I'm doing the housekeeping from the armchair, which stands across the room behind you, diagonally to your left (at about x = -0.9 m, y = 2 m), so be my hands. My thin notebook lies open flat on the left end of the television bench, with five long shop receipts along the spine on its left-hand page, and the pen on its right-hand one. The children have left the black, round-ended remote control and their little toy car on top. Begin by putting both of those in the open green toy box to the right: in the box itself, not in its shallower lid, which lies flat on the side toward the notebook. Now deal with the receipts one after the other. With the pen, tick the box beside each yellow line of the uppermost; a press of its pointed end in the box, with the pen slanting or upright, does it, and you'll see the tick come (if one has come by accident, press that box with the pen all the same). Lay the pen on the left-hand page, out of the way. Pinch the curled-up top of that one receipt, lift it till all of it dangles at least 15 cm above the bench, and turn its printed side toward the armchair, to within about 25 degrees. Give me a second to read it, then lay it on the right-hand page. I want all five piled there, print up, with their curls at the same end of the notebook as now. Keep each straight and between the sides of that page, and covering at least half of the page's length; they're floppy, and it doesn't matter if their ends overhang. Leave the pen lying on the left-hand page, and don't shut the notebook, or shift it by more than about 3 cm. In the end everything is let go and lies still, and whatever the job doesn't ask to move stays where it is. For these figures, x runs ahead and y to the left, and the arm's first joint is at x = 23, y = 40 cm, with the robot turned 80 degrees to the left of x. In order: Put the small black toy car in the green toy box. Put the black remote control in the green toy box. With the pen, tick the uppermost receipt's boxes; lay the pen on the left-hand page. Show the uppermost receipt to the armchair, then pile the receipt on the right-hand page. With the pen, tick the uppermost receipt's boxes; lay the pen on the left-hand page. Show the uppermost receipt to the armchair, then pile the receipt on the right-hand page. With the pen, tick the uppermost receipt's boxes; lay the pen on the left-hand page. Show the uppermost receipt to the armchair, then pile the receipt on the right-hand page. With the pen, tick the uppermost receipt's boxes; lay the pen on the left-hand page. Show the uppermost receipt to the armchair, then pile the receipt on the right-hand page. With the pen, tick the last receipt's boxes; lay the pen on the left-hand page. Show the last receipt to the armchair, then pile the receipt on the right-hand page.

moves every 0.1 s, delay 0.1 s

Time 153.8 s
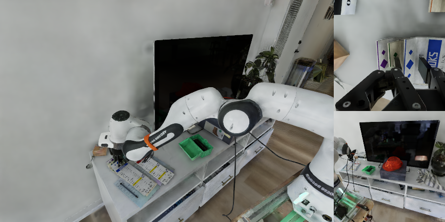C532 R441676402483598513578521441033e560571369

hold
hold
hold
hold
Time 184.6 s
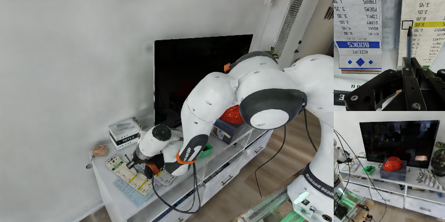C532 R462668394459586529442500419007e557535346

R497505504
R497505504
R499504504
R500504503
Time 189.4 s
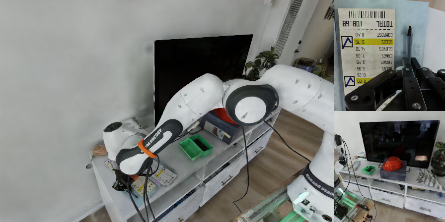C532 R464679365512599490441499419007e557550361

R501498500
R501498500
R501498500
R501498501
R501498501
R501498501
R501498501
R501498501
R501498501
R501498501
R501498501
R501498501
R501498501
R501499501
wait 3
R501500500501500499514
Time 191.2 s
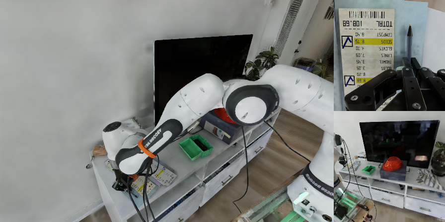C532 R464678365512599490441500419007e557550361

R501499500500500499514
R500499500500500500513
hold
R500496500
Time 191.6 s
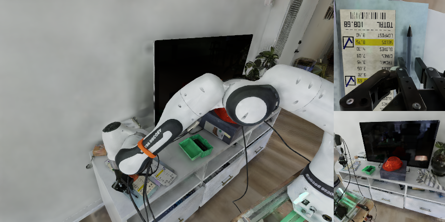C532 R464678365513599491442500419021e557549361

R500494500
R500485500501498502500
R501476500503496504500
R501470500504489507500
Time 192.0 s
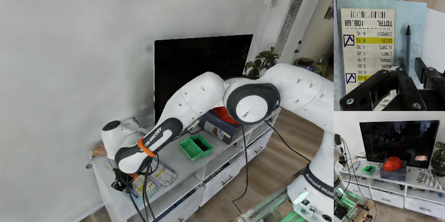C532 R463676365513599491442500419021e557547360

R501467501504481509500
R502471505505475509509
R501475508505473509509
R497484514505472508506
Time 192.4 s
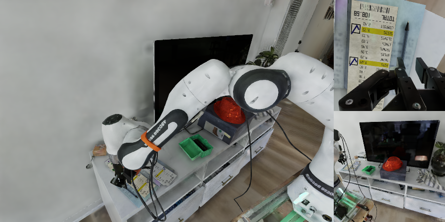C532 R462667365507600496455500411027e558538360

R493490518504471508500
R488496522504471508500
R484500524505470509500
R481502524505470509500
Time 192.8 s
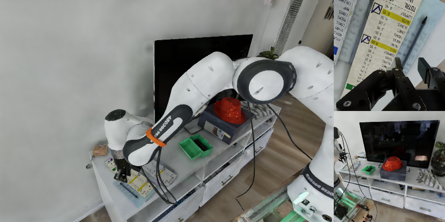C532 R460662372501600503483503401031e560534362

R479503523505470509500
R477504522505471508500
R475505522505471508500
R473507522506471507500
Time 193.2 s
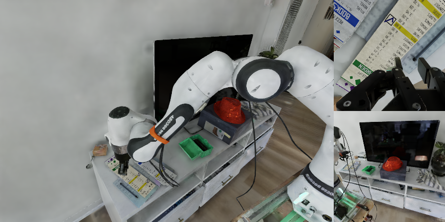C532 R457661379495600508507509401031e560534364

R470508522506471508500
R468508523507471507500
R468509523507471507500
R467509524507471507500
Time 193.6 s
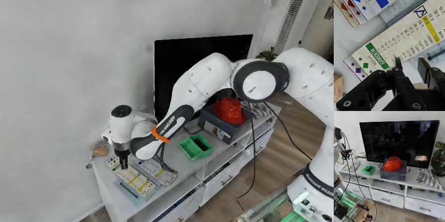C532 R453661386489598514533517407031e561536366

R467509525508471507500
R467509525508471507500
R467509526509471506500
R467513524508474506500
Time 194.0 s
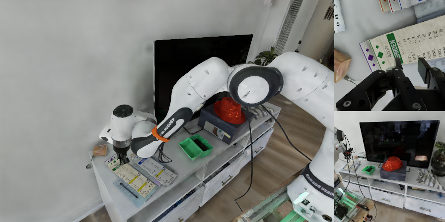C532 R448661394483597519556525421031e560541369

R468517521507478506500
R470519518505482506500
R474518513504486505500
R477518510502490505500
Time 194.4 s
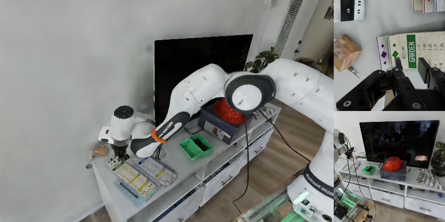C532 R443664401478595522571531437031e560548370

R479516507501493505500
R481516506500495505500
R483515506500496505500
R484515506500496504500
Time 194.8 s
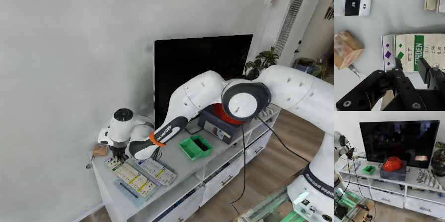C532 R440667402476595522573533440031e559553370

R485515506500496504500
R486514506500496504500
R488512505500497503500
R490510504500498503500
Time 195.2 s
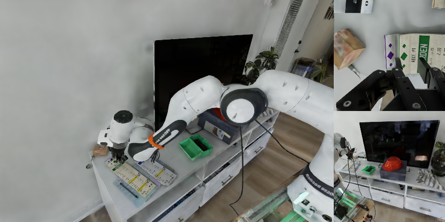C532 R438669403475594522574534442031e559558370

R491508503500498503500
R492506502500498503500
R493505502500498502500
R493505502500498502500
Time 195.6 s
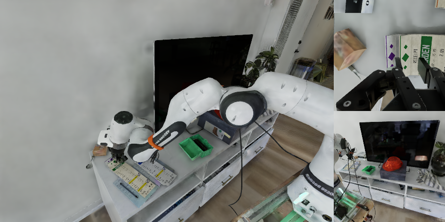C532 R438670403474594522574534442031e559560370

R494505503
R495504504
R497501504
R498499503
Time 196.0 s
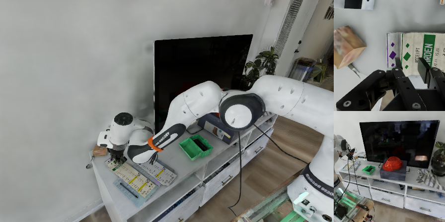C532 R437672403473594522574535443031e560563370

R499498500
R500498498
R501499497
R501499498
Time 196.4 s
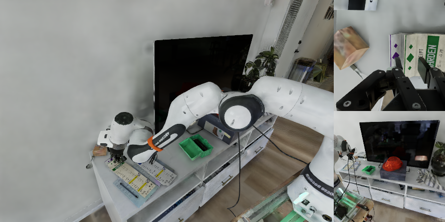C532 R436671404472593522574536443031e560564370

R502499499
R502499499
R502499499
R502499499
R502499499
R502499499
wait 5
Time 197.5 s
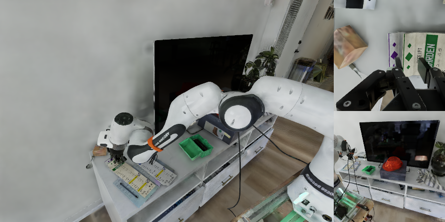C532 R436671403472594522574535443031e560564370

hold
hold
R501501502
R501501502
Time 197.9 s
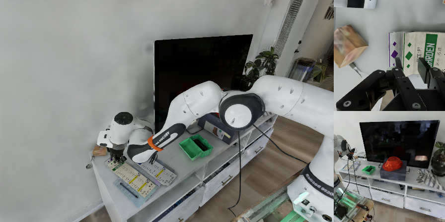C532 R436671403472594522575535444031e560563370

hold
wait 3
R498504502
R497508503
R497508504499500500500
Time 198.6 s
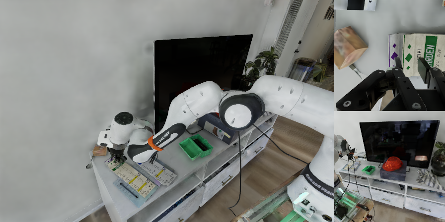C532 R437671404473594522575535444031e560563370

R495511504
R494513504
R493514503
R492515501
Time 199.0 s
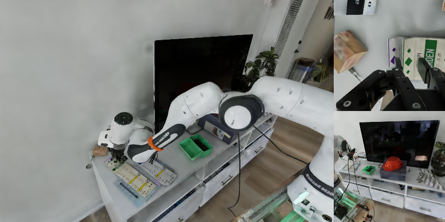C532 R437672405474594523575535443031e560565370

R491515500
R491514498498498502500
R492511498498498502500
R493509498498499502500
